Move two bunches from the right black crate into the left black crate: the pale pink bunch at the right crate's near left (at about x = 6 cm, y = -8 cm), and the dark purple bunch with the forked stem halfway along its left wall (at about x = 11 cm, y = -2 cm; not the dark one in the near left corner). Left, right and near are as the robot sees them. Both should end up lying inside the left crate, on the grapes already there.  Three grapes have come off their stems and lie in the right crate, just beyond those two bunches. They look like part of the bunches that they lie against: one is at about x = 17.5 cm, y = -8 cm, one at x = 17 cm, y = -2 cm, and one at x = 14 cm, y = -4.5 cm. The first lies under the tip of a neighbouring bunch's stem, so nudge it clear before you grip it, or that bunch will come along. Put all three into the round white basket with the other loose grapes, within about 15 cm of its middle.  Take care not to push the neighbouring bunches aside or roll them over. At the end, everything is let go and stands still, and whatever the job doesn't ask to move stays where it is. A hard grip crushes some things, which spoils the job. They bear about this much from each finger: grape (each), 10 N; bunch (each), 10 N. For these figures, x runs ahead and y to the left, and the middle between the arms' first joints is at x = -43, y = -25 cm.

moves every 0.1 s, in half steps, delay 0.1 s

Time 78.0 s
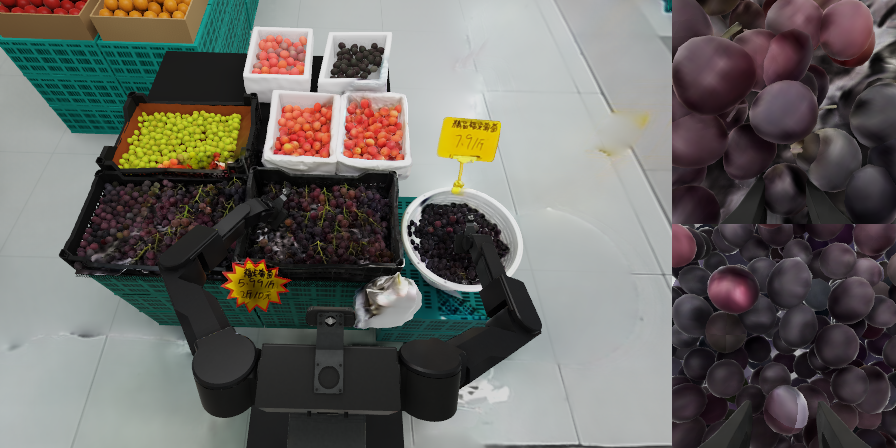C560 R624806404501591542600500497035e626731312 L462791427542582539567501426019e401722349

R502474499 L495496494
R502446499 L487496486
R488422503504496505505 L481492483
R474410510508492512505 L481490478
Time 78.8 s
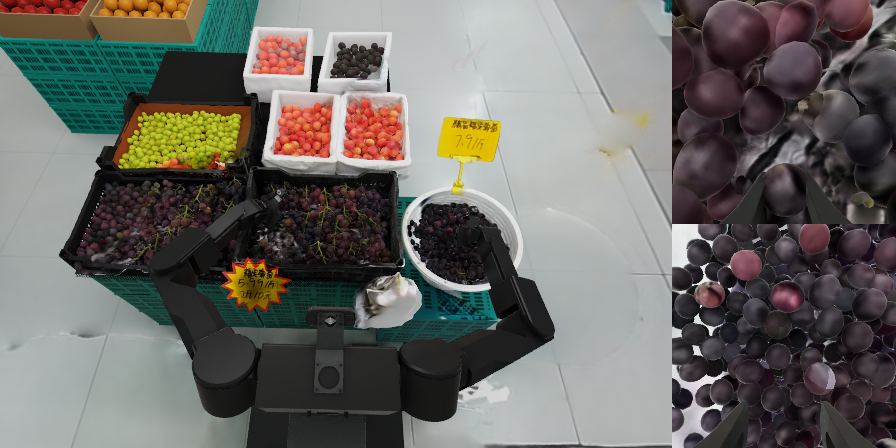C560 R618790403487590541599513502039e630726308 L457788423541582539568502426019e395720346

R457406507509488518500 L495450476
R443398505509486524500 L499426474
R434390505510484526500 L508394480504506494500
R434392505508484525500 L516378488507508492500
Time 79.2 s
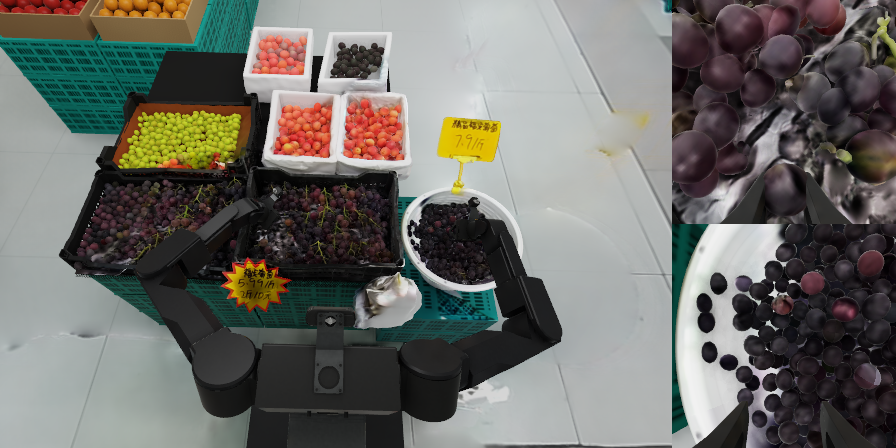C560 R607773403467585541594532510039e632722306 L455776419541583538568500426019e389715342

R428398503508484525500 L534384488515516486500
R423402501508484527500 L546396480519522480500e481492483
R427416500507484523500 L543432473516522482500e486506485
R432430501507486519500 L537456476514518482500
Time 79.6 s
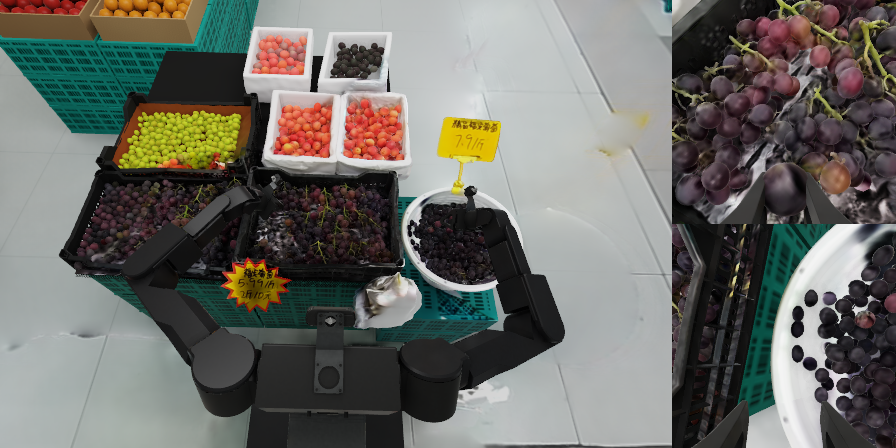C560 R594757402448576539585549519039e632721306 L463753418556572542558503419019e386711339

R435440502507488519500 L529486473509516487500
R428442499507486519500 L527488474509518487500
R428442499505486520500 L528484475510518489500
R431442500505488520500 L525484479510514489500
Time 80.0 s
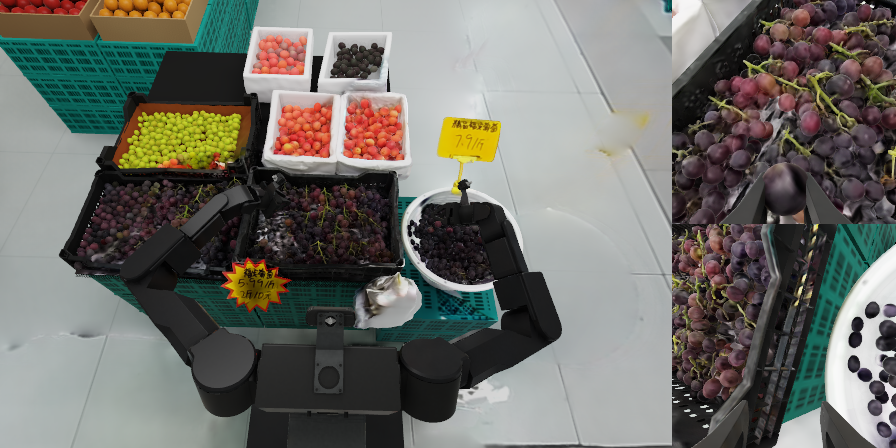C560 R583748402435567536576560525039e631722308 L469747414567562540548505412019e385711338

R428444499507488519500 L528484475511516486500
R425448496504486518500 L530484475511518486500
R427448495504486518500 L528488475510516489500
R422450495507486519500e489500523 L532486478510516489500
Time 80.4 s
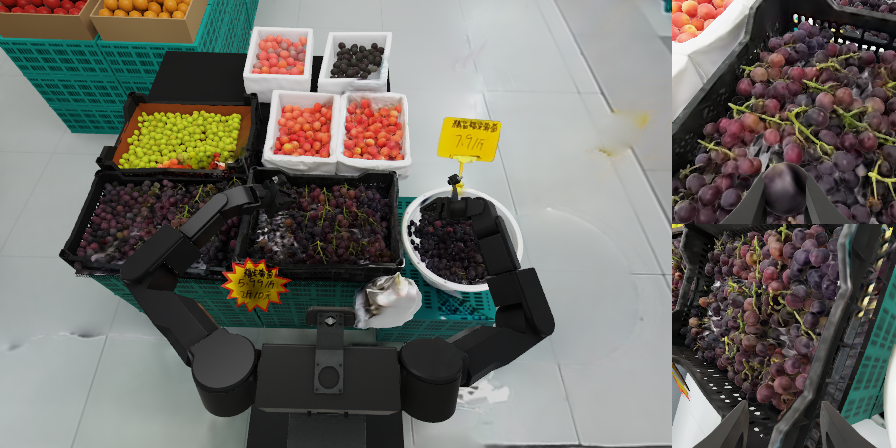C560 R572741402425558532566569529039e629723311 L474741412576552538540509409019e385711338

R423452492505488520500e488502521 L534484475511518486500
R427460491502488514500 L535486476509518487500
R420464490504486518500 L537486476509518487500
R418462490505486520500 L539484479511518486500
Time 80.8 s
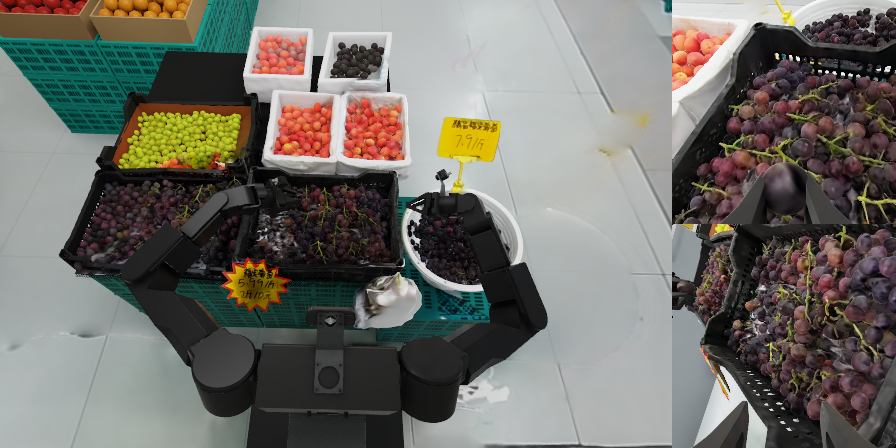C560 R560734401416547527554577533039e626725315 L479735409585542533530515406019e385712339

R423462492504486518500 L535484481509516487500
R422464491504486518500 L535486481509516487500
R422460491504488518500e460542532 L535486481511518486500e518528509
R423460488504488518500e457546530 L532486484509516487500e519528511
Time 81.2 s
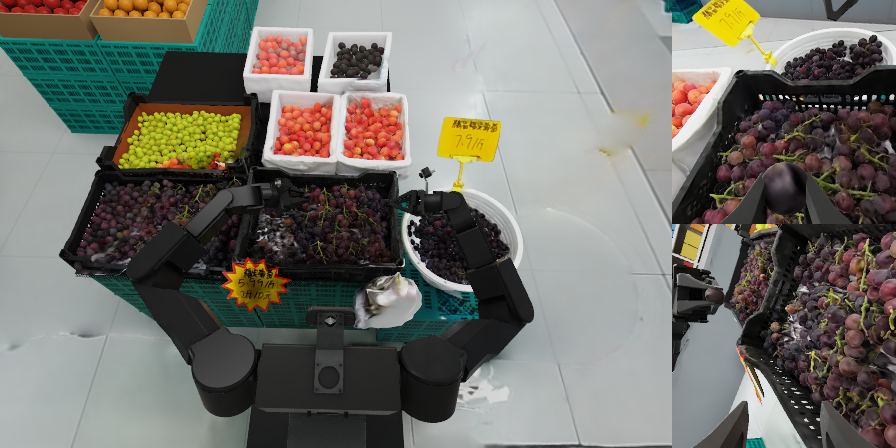C560 R546729400409536521541583537039e621730320 L486728404592530525519522404019e387713340

R421462487505488520500 L532486487508514485500
R424474485501488520500 L531486485508516485500
R427472486501488520500 L530486488508514485500
R425472487502488519500e439550531 L531488490509514487500
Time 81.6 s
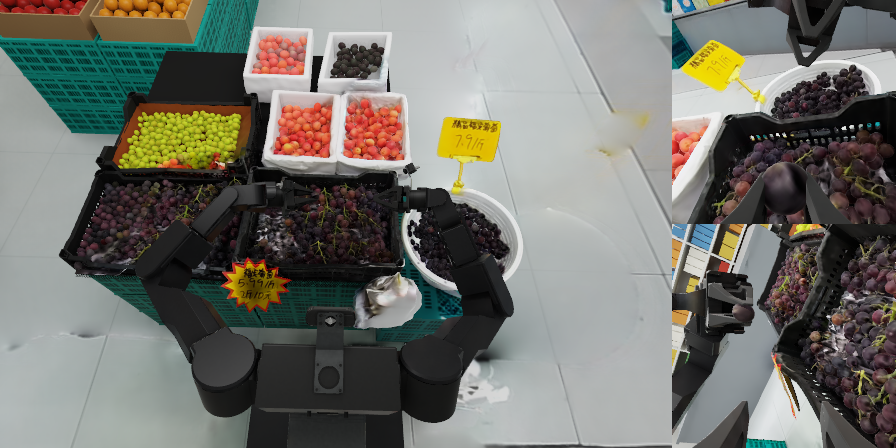C560 R530722399403521514525588540039e612738327 L493721401597517515509531405019e391716343

R425472487502488519500e432554530 L531486485509516487500
R428470488502490519500 L529488491507514488500
R455480488503492510500 L520494495503508492500
R469482490503494507500e464524513 L514496498504506494500
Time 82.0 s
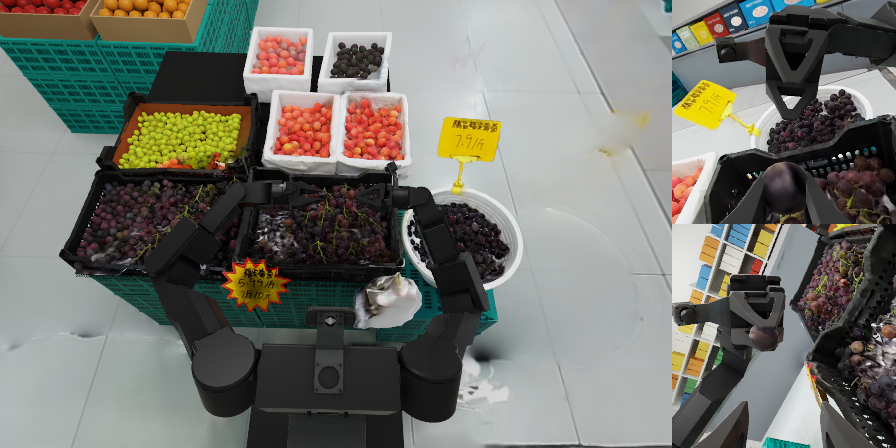C560 R519718398401511509513590540039e602745331 L498717399599509506502536407019e394717346

R468482493502494508500e459528511 L513494496505506493500
R459482493503496512500 L516492497503506492500
R470490492502496508500 L515496495502506495500
R480492496 L511500499503504496500
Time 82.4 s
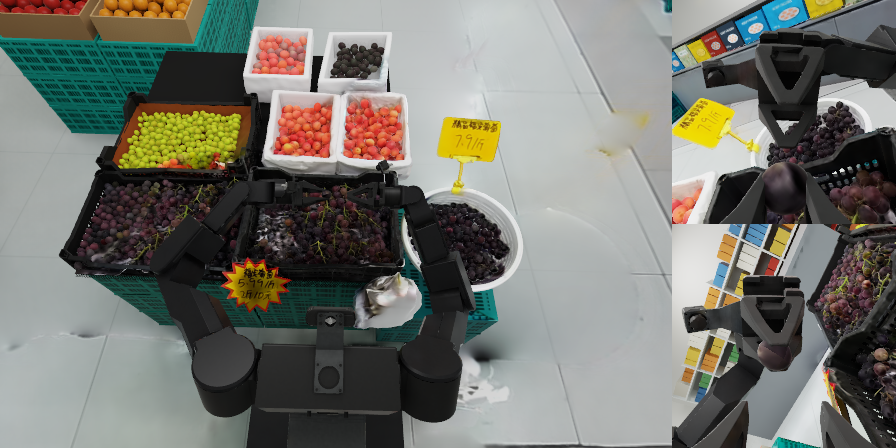C560 R513716397400504505506591541039e596749334 L501714397600504501499540408019e397718347

R483488497502498504500 L508500498503504496500
R482488495503498505500e470516508 L508498498
R482488495e468518507 L509498500501502497500
R482490495503498505500 L510496497502504495500
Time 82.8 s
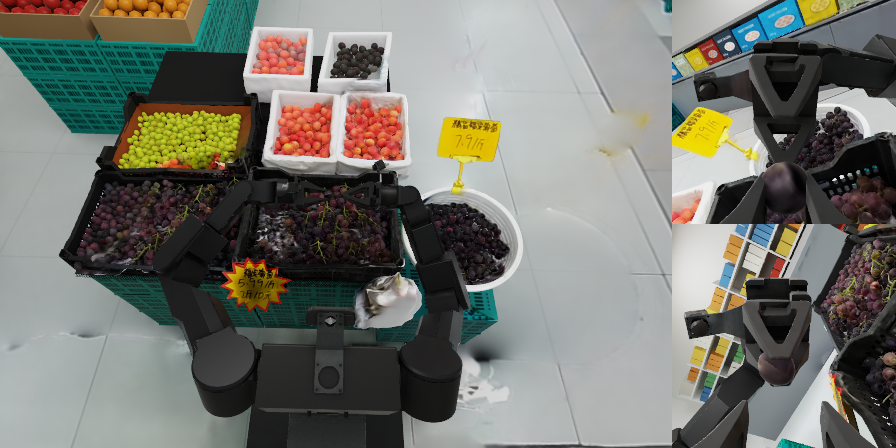C560 R510714397400501504502591541039e593750335 L502714397600502499498541409019e398718348

R485494496 L509496500
R492496497 L507500501
R496496497 L504502503
R498496496
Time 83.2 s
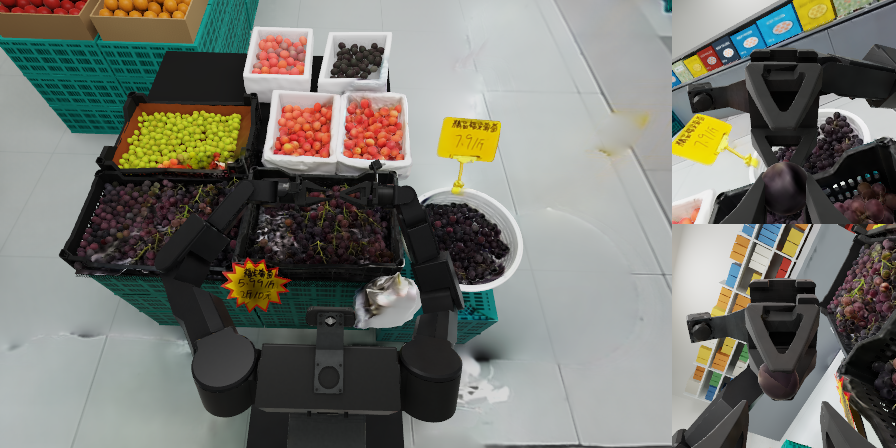C560 R508713396400500503501591541039e590752335 L503713396600501497497542409019e399719349

R499496498
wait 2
R496496497
R496498497
L500504500
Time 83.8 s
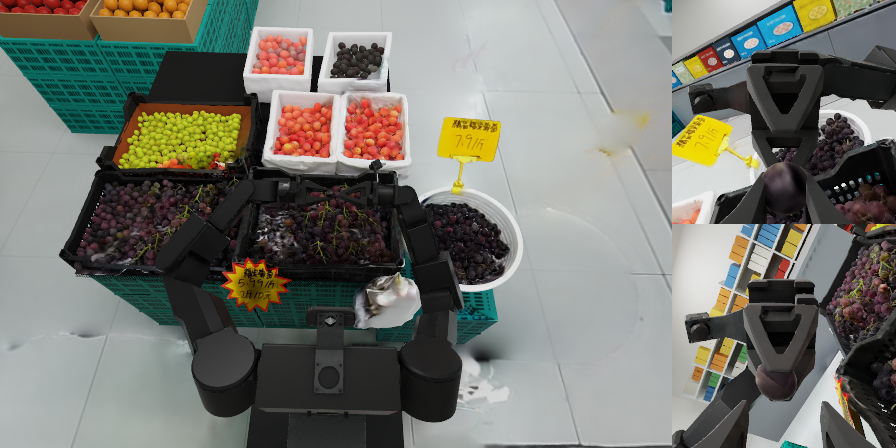C560 R508713396400500504501591542039e590752335 L503712396600500497497542409019e399719349

hold
hold
R488498499
R478496500
R471494496
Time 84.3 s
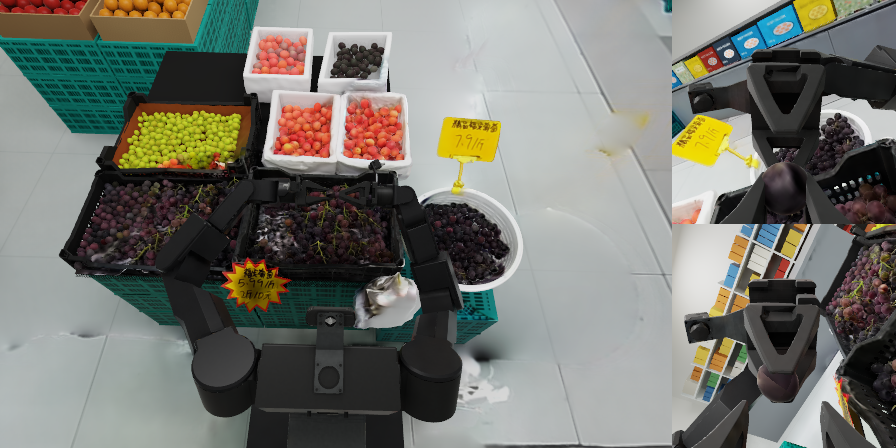C560 R507713396400500504501591542039e589752335 L503713396600500497497542409019e399719349

R481498498
R483500497
R484500499
R479498499
